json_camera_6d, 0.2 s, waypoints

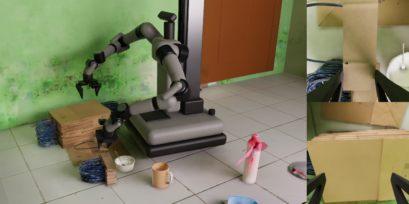R -379 -38 1938, 0 94 34, -84 19 -51, 89. L -254 227 1666, -28 76 59, 91 1 42, 43. Base. Camera 921, 0 -94 -34
{"right": {"position": [-0.379, -0.038, 1.938], "rotation": [0.540, 0.282, -0.793, -0.841, 0.185, -0.508], "gripper": 0.089}, "left": {"position": [-0.254, 0.227, 1.666], "rotation": [-0.314, -0.650, 0.692, 0.909, 0.005, 0.418], "gripper": 0.043}, "base": [0.000, 0.000, 0.000]}

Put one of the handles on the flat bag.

{"right": {"position": [-0.379, -0.038, 1.938], "rotation": [0.539, 0.282, -0.794, -0.842, 0.184, -0.506], "gripper": 0.089}, "left": {"position": [-0.268, 0.218, 1.693], "rotation": [-0.312, -0.652, 0.691, 0.908, 0.008, 0.418], "gripper": 0.038}, "base": [0.000, 0.000, 0.000]}
